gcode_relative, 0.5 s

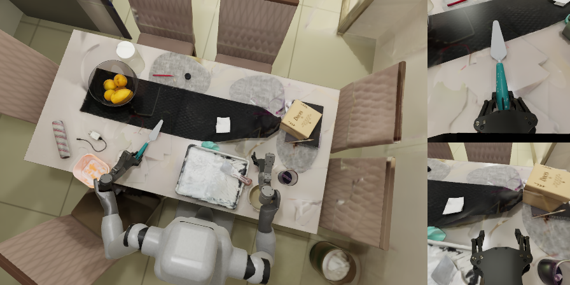R 468 -222 158, 80 12 -59, 16 -99 2, 72. L 313 468 18, 72 -26 -65, -34 -94 1, 29. Camera 277 -4 1354, 16 4 -99, 24 -97 0

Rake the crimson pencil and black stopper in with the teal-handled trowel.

T2 G91 G1 X14.6 Y-4.7 Z69.0 A-0.1 B0.1 C0.1 S0.0
